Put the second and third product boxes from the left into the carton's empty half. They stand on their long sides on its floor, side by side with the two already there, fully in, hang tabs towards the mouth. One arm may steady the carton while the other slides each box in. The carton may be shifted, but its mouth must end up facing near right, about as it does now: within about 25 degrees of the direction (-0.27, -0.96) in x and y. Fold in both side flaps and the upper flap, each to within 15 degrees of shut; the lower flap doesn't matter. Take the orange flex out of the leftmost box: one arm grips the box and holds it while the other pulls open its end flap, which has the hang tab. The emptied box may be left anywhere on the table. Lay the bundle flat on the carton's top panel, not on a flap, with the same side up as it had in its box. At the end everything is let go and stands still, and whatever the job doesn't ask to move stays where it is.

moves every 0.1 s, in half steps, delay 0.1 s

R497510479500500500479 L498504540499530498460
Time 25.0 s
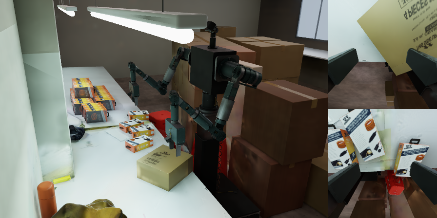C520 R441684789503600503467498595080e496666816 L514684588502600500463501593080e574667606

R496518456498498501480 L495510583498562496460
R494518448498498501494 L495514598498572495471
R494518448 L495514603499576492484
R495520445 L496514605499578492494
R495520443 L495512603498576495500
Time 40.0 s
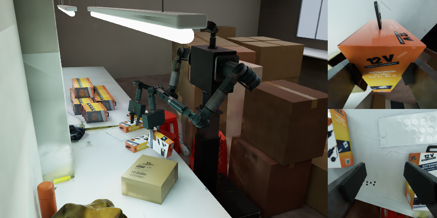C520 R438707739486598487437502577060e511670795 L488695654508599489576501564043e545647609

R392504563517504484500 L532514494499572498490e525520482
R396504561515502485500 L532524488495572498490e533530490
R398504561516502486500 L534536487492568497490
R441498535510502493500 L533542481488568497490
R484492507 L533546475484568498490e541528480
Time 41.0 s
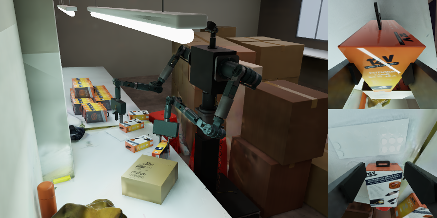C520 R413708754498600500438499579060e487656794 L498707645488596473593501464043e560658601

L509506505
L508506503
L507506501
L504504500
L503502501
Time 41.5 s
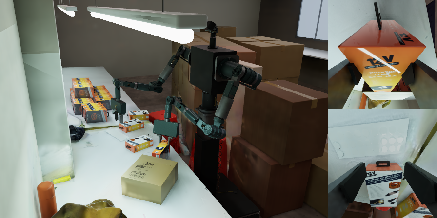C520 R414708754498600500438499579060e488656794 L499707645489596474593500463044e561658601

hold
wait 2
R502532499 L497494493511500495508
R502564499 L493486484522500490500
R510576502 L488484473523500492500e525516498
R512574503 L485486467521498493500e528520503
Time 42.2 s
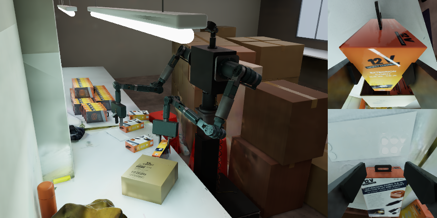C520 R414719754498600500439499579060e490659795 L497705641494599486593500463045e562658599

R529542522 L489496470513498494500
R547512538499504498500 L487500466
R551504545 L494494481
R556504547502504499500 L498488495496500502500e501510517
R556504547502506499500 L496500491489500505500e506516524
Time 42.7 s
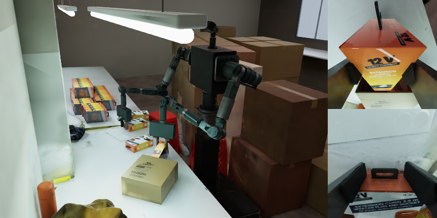C520 R425724762499600500441499580060e500667802 L495703635496599490593500463045e565659598

R556504547500506500500 L494516487484500507500
R559502548500506500500 L493526479485500505500
R560502548500506500500 L493530475486500504500
R554504544500506500500 L490522467489500505500e516514511
R550504539 L486516464493500503500e515516513
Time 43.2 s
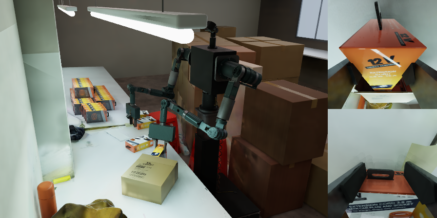C520 R441724774499600500445500584060e513674812 L493709629490597476593501463045e566661599

R539502529502502499500 L487512466
R527502521502504499500 L487506460497500499500
R505466507 L486504458496500500500
R489430494 L486502463e505502498
R496420502479506498500 L494502466496500502500e511506500
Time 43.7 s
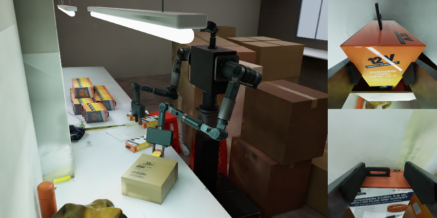C520 R446715778501600497448503585060e520677816 L489710618490596473593500463045e569662598

R514424516460512494500 L500504470495498502500
R531444536447520489500 L502502475
R544460546437524486500e556518519 L503502472
R551472556437528486500e566518510 L502502484
R554474557438528488500 L501500497
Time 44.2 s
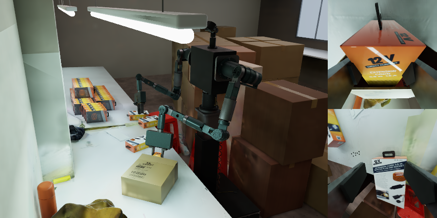C520 R455702786505586449464549579060e526678816 L489711612489595471593500463045e571662596

R561482558439534492500 L500500500500500500519
R563490564440540494500 L500500500500502500519
R569494566440540494500 L510510522484500507505
R569494566441540495500e586500497 L517520543468500512500e515532553
R567494567441542495500e588496505 L524528559465502511500e519540573
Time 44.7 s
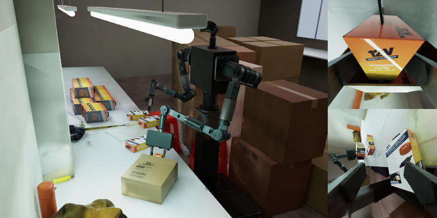C520 R472696802484542411488589544060e546680812 L490712616483590459593501464064e572664601

R569494568440540494500 L525528561463502514500
R562516560443538495507 L523528562464502514500
R557538554450534496507e561488510 L522526556468502512500e519530577
R532576523472518497500e539492524 L514514531483502505500e528526562
R507610497492504497500 L510510513
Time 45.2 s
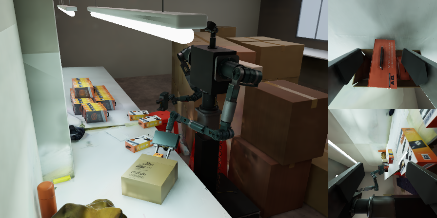C520 R487705816456501410500600501066e561679814 L495718630474572436593500463064e575672617

R497602488
R495588489e493500544 Le523512527
R496546495e504498533 Le522512525
R502510499 L505506502
hold
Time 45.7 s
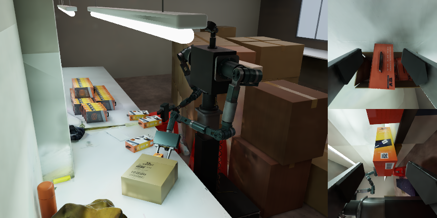C520 R485723814456500410500600500066e561679822 L495718629474572435593500463064e579674622

hold
hold
hold
hold
hold
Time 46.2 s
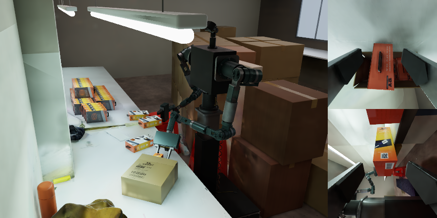C520 R485723814456500410500600500066e562678821 L496718629475572435593500464064e579674622

hold
hold
R513500475500504500500 L498504496498500501460
R523502448500510500500 L498508495496500502460
R499502433500506500500 L498508495496500502481e520510526
R469500426e521492473 L498508495496500502494e526512534
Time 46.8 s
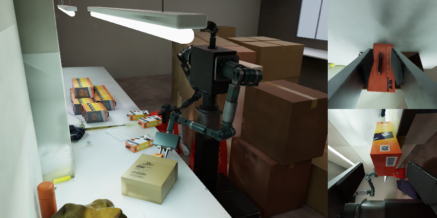C520 R488724805453501412501600501066e566678814 L494719628473570433593500463025e580675623

R465498437e519494489 L504512498
R479500444 L501508497
R488500473499500498460 L488504468493500503500
R499498492497500499460 L481504436487500506500e511502491
R500500500500500500475 L478504425487498506500e514502487
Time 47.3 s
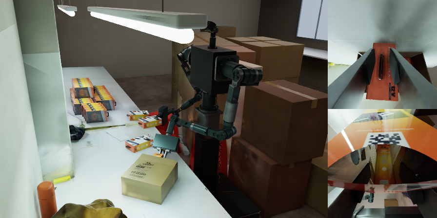C520 R482724794453501412501600500043e568677810 L492720621471565430593501463022e582676624

R500500500501500502477e511498515 L479506424488498503500
R500500500501500502477e513498518 L478504420486500504500
R502500499500498500477 L476502421487500506500
R495462498 L478502425489500505500e501496478
R489426496 L477500427491500504500e498496481
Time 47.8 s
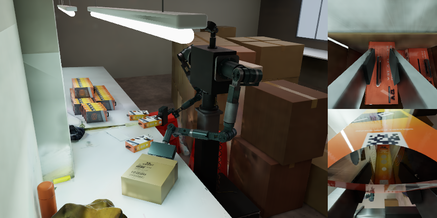C520 R481720794453501412502600500043e571676810 L486722601469556423593501463022e583675617

R489404485502500504490 L484502444
R489390476504500505490 L484500454
R498414442514498511490e555474482 L492500477
R506442410522494521490e563468483 L499498494
R517470390524490524490 L514496536507500497500
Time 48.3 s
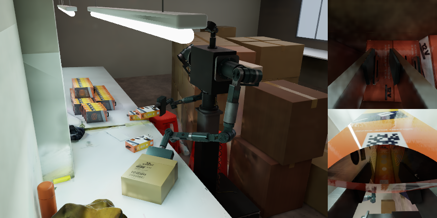C520 R480698779455508411490598515043e582670801 L483721592469555422593501463022e583674615

R517492385527492527490 L527492571515500494500
R516496383527492525490e550462474 L536488596521498493500
R516494383525492526490e552462490 L542486608525498491500
R522496381527490527490 L535458583533476496540
R519494380527490527490 L527430556541452499540
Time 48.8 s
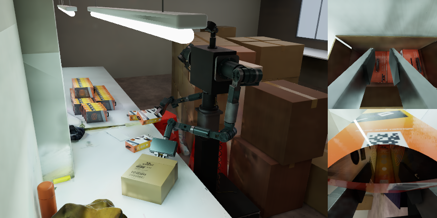C520 R483699751458523412466586538043e592661794 L493717613480572433596500471044e582675624

R517490381525492526490e544468515 L516412537544442500523
R519490380525492526490e541474528 L513410525544438500506e415464535
R523490380525490526490 L509410520538434503500e412456515
R523486378525490526490 L504408514535434504500
R518486378525490526490e508494518 L501428508523430507500
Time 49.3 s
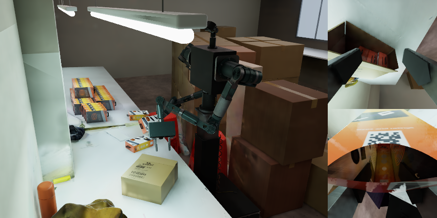C520 R487700721457538418443559557043e600654792 L498693620511592463594502533067e565667636

R522486377525490526490e497504519 L502444504510424507500e446460511
R524484376523490527490 L503450503504424505500e449462494
R526484377522490525490 L500452496502426505500
R524484376524490524490e465526500 L501456497502426505500
R524484376525490526490e449538499 L499454498502426504500
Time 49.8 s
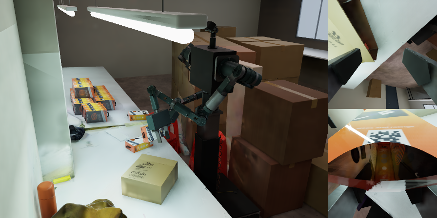C520 R491701687453550428426521563043e593657789 L500679620527595485540503592067e551657639

R522486377526490528490 L498454496502426505500
R526490377525490526490 L500454496502424505500
R521516419512492517490 L500458500502424504500
R516546458501494508490e455528511 L495460504502426504500
R514532483e466526522 L473488538503430501500
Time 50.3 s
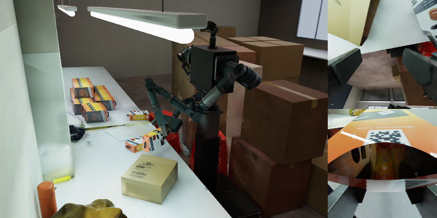C520 R493708668447555435421498562043e580664786 L499669622526596508467501595067e545650637

R516502491496496502490 L449516573505434498500
R516490491496496500490 L443530584504442494500
R518494492 L440534588503448492500
R516494493e472520526 L447534583504454494500
R518494492e463524530 L454530573504460494500
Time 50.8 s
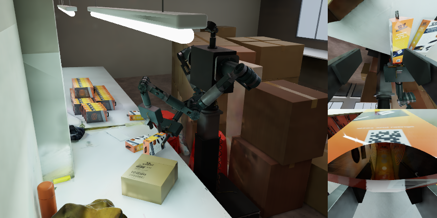C520 R494708667448554434421500561043e576667789 L484676643522595524426500568067e542648636

R510496493 L476516539503480497500
R505500498 L496502506
R504500500
hold
hold
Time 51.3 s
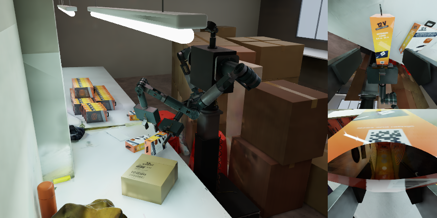C520 R495708667449554433420499560043e573669791 L481678649521594527421500561067e542647636

hold
hold
hold
hold
hold
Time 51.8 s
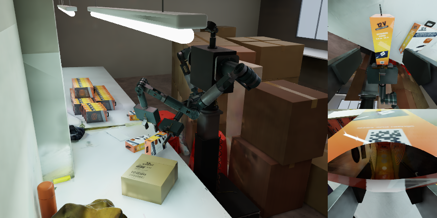C520 R495708666449553433420499560043e571670792 L481679649521594527421500561067e543649634

R500524500 L499534498
R500548500 L499568498
R500546500e473514514 L504590500e526530464
R501540502e468516516 L503602501e527530453
R498518501 L506594493
R500506500 L505582498
